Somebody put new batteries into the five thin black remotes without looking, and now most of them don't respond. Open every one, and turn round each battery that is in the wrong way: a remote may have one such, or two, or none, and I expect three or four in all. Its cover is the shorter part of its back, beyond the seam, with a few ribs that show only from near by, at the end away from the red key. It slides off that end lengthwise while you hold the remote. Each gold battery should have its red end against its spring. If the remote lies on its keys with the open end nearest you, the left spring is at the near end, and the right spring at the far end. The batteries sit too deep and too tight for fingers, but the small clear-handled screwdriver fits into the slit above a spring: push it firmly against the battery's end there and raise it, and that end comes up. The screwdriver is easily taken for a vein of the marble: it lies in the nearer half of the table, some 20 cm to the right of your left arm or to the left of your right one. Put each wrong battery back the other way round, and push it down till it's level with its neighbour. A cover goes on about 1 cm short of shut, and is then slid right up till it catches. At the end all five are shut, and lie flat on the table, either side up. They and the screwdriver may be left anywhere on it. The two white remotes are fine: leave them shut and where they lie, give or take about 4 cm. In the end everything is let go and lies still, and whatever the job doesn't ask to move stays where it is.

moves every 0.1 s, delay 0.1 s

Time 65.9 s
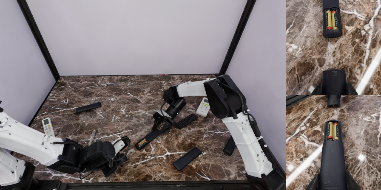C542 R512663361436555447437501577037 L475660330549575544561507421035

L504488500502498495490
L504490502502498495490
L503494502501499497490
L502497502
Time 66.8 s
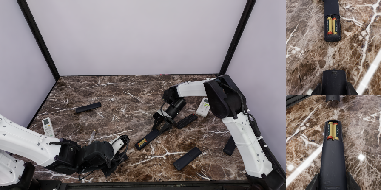C542 R512663361436556447437501577037 L476657330552572546562505422035

hold
hold
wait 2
L500496499500501501506
L499492500
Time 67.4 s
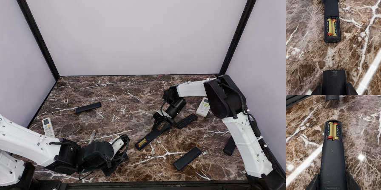C542 R512663362436556447436501577037 L476656330552572546563505422035

L505482502502501496500
L512475505504501492500
L519473508507502487500
L524472512509502483500
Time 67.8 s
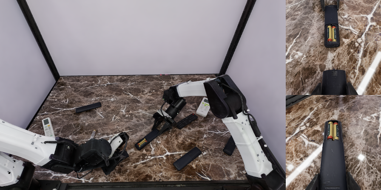C542 R512663362436556447436501577037 L478651330557567547562502422035

L525478517510502482500
L522486521510501483500
L522497523509500488500
L522505522507501491500
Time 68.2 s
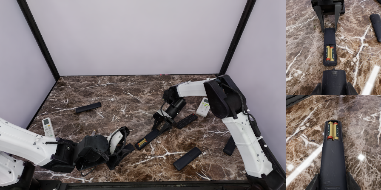C542 R512663362436556447436501577037 L484647335567553552562499422035

L525508522505502494500
L527509523504503495500
L532508526503502495500
L540505529503502494500
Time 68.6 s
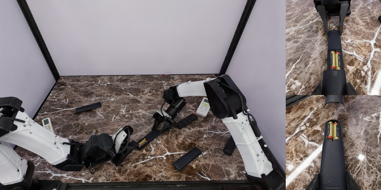C542 R512663362436556447436501577037 L488654342566551554563501422035

L534506523502502495500
L524511515501502497500
L514508506
L511503503
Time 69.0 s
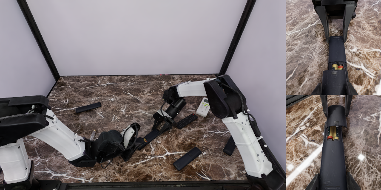C542 R512663362436556447436501577037 L493658347566550555564500423035

L511497503501502498500
L510496504
L508498503
L504501502
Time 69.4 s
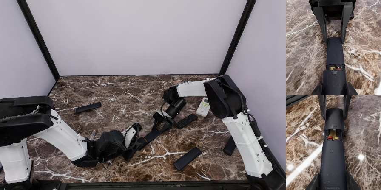C542 R512663362436556447436501577037 L496657348568548555563500422035

L501502500
hold
hold
hold
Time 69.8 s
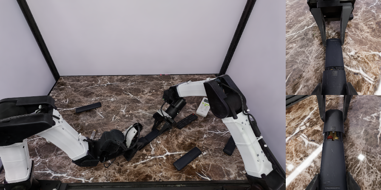C542 R512663362436556447436501577037 L496657348568548555562500422035

hold
L499504500500500501490
L500507500
L500509500
L500509500
L501507500
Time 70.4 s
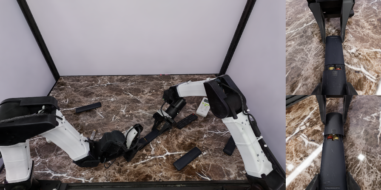C542 R512663362436556447436501577037 L496660348567550554562501422035

L502506500
L501505499
L499505499
L498504498
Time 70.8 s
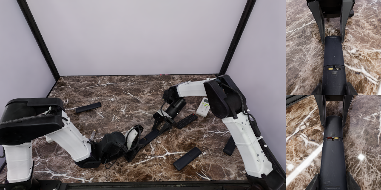C542 R512663362436556447436501577037 L497660348569548555562500422035

L498504498
L498504498
L497504498
L498504498
L498504498
L498504498
L498504498
L498504498
L497504498
L497504499
L497504499
L497504499
L497504499
L497504499
L497504499
L497504499
L497504499
L497503499
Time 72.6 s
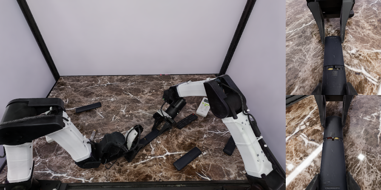C542 R512663362436556447436501577037 L497660348569547555562500422035

L498503499
L498503499
L498503499
L498503499
L496507499499500503490
L495511498498500504490
L494515498498501506490
L494516498497501506490
L496514501498501505490
L498512503498501504490
L500510506498501504490
L501509507499501503490
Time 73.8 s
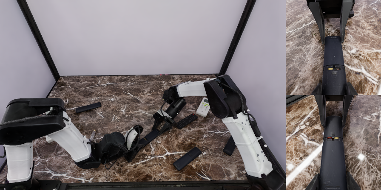C542 R512663362436556447436501577037 L497661348569547555562500422035

L503507510
L505505512499500502490
L506503514
R498500498 L507502514500500501490
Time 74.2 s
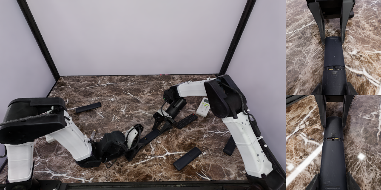C542 R513663362436556448437501578037 L498661349570547554562500421035

R497500497 L508500516
R497500496 L509498517501499499490
R497500496 L510496519
R496500495 L510495520501499498490
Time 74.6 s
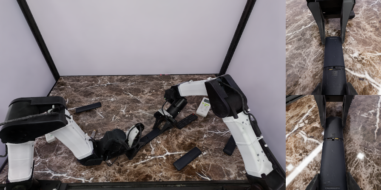C542 R513663364435556449438501579037 L498661351570547554561500421035

R496500494 L511493522502499497490
R495500493 L512491523502499497490
R494500492 L513489525503498496490
R493500491 L514488525503498496490
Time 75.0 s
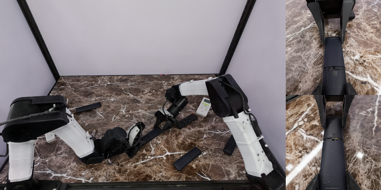C542 R514663365435557450439500579037 L499661352571547552560499420035

R492500490 L515486526503497495490
R491500488499497500490 L515484527504497494490
R490500487499497500490 L516482529504497494490
R490500486498497500490 L516481530504497493490
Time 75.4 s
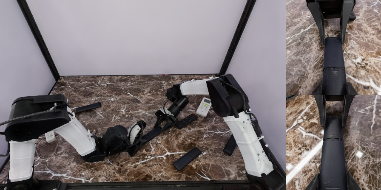C542 R515663366435557451440500580037 L501661354572547552559499419035

R490500486498496500490 L515479530505497493490
R489499484498496501490 L516477531506496492490
R488500484498496501490 L517475533506496492490
R487500483498496501490 L517474534506496491490
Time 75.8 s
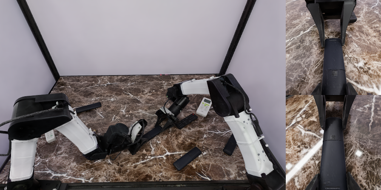C542 R516663367435558452440500580037 L502661356572547551558499419035

R486500481497495501490 L518472536507496491490
R486500480497495501490 L518470537508495490490
R485500479497495501490 L519468538508495489490
R484500477496494502490 L519467539508495489490
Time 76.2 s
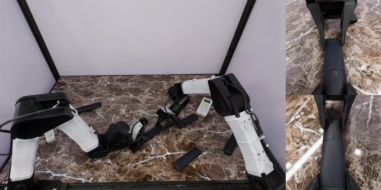C542 R517663369435559453441499581038 L503661357572547550558499418035

R483500476496494502490 L520465540509494489490
R482499475496494502490 L520463542510494488490
R481499473495494503490 L520461543510494487490
R479499471495493503490 L500500500500500500490
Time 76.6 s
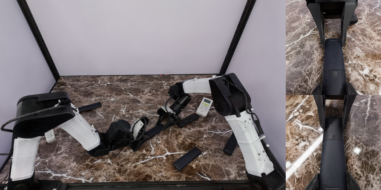C542 R518663370435561455442499582037 L504661359573547550557499418035

R479499470494493503490 L500500500
R478499469494493503490
R478499470494493503490 L499499502
R478499470494493503490 L500499502
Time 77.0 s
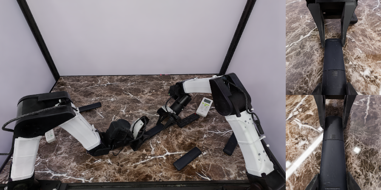C542 R518663370435561455442498582037 L504661359573547550557499418035

R479499470494493503490 L500495502500499500523
R479499470494493503490 L500490502500499500523
R479499470494493503490 L497493500499499502518
R488500477493496502490 L497490500500499501500
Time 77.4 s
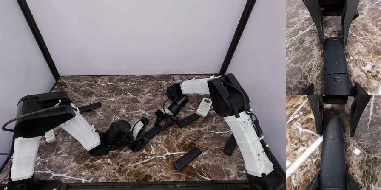C542 R513663366437560452438497578037 L502663358572550549557499418057

R496499485493499501490 L491478496
R498499487493500501490 L487465494500498501500
R500491486492500499490 L480448489502496498500
R503482486491500498490 L478432489505493493500
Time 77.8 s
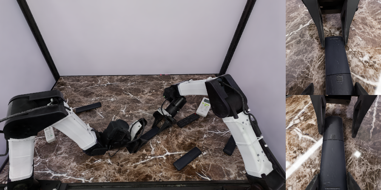C542 R512663365435558450438497578037 L497660355569556546556500417057

R500476501493503498490 L470435483508489489500
R497471519497508499490 L466445474508488487500
R492470541500516501490 L463467463507488488500
R490470556502522503490 L462480460506488488500
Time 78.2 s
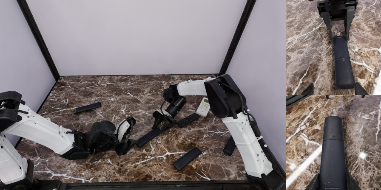C542 R512661364436558449439503579037 L484650344567552553561502421057

R492473567502529503490 L471488465505491488500
R493473576503533505490 L480487471504493486500
R494474573504532505490 L494484485504494486500
R495474567504530506490 L502483493503495487500
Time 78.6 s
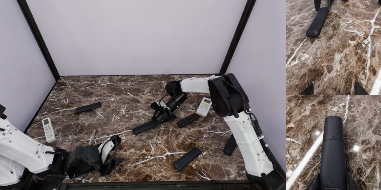C542 R511661380427560466461505592037 L472657330564554554561507421057

R497479555503523506490 L510477501503495486500
R498482547504518506490 L512477504502496486500
R499485541505512506490 L512477505502496487500
R499493535505509505490 L513477504502497488500
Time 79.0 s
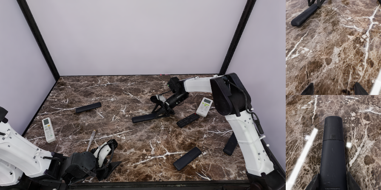C542 R511662390422559478477505597037 L471657330564553556563506422057

R500498527504506504490 L513477504502497488500
R500499523504505503490 L513477504502497488500
R501499521504505502490 L513478504502498489500
R502499520504504501490 L511481503502499491500
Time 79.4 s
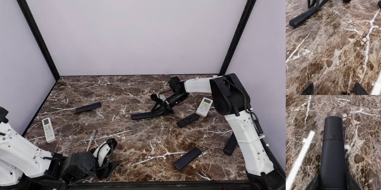C542 R510663392420556480479505598037 L472655330565549558565504424057

R503499519504504500490 L509485502501499493500
R504499518504504499490 L507489501501500495500
R504499518504504499490 L506492500500500497500
R504499518504504499490 L505494500
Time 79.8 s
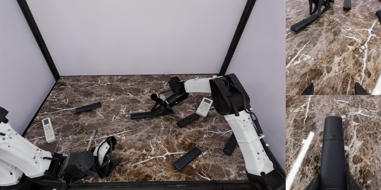C542 R510663392419555480479504598037 L474652331567545559566502425057

R504499517504504499490 L503497499
R504499516503504499490
R504499514503504499490 L498503499
R504499510502503499490 L498503500
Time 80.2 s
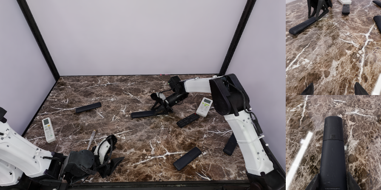C542 R510663395419556483481502598037 L475651331568544559565500424057

R503499505 L498503500
R501499501 L498504500
L498504500
L498503500
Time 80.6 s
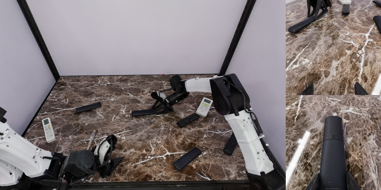C542 R511663397419556484482502598037 L475651331568544559565500424057

L498503500
L499502500
hold
hold
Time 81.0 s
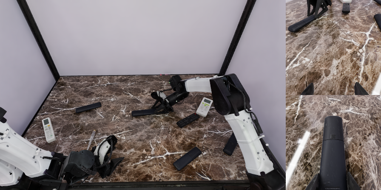C542 R511663397419556484482502598037 L474651331567545559565501424057

hold
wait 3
R501495500500500500521
R501492499500500500521
R505487495498499499520
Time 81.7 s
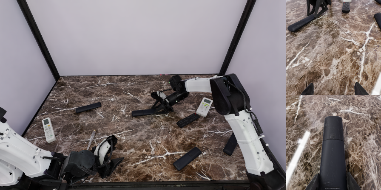C542 R511663397419557485483501598055 L474651331567545558565501424057

R509480490496498499500
R518465484489504495500
R525450480484510491500
R529440466474519484500
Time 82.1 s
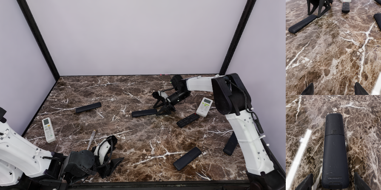C542 R516662396423561484487510599057 L474651331567545558565501424057

R530434454466527480500
R527440444461534476500
R525451441458538474500
R523464442458542472500
